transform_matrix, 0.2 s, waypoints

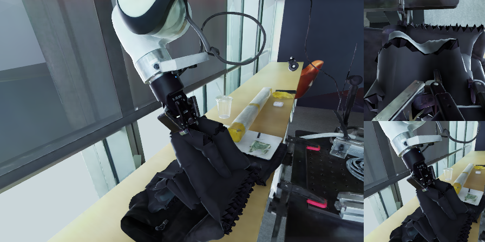R 556 245 223, -50 -1 -87, -2 100 0, 31. Camera 341 578 444, 54 -73 -41, -82 -56 -9
matrix: -0.865 -0.019 -0.501 0.556 -0.018 1.000 -0.006 0.245 0.501 0.004 -0.865 0.223; gripper: 0.031

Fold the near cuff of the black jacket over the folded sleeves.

matrix: -0.866 -0.015 -0.500 0.567 -0.013 1.000 -0.007 0.243 0.500 0.001 -0.866 0.219; gripper: 0.000
